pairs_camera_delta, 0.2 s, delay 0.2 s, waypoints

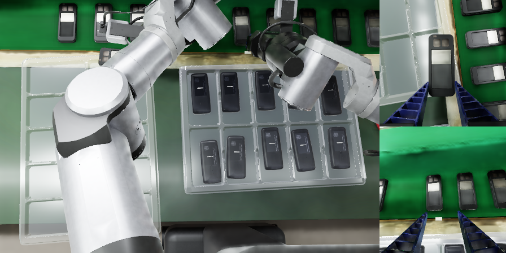R 183 -224 846, -12 -51 85, 99 1 15, 56. L -130 -165 827, -54 12 83, 8 -98 19, 47. Camera 862, 6 -19 -98

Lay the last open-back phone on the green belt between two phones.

R: position x=+50 y=+27 z=-14 rotation rx=+0.0 ry=-0.9 rz=+0.4 grip=-1 | L: position x=+48 y=-23 z=+0 rotation rx=-0.7 ry=+3.2 rz=+17.2 grip=-11
